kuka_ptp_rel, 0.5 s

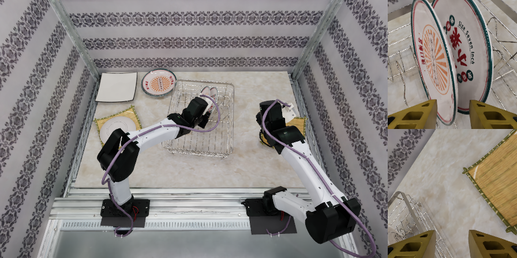R joints 16 61 56 -39 25 64, 309 -285 225, 73 -23 -64, -63 -59 -51, 27. L joints -42 105 75 -10 -15 -3, 391 -29 149, 71 -34 -62, -52 -84 -13, 26. Camera -159 6 956, 50 1 -87, 0 -100 -1

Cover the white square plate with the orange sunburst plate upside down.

R: GRIP(28.2)
L: PTP_REL {A1 0.45, A2 2.64, A3 1.59, A4 1.12, A5 0.33, A6 0.28}
L: GRIP(25.2)
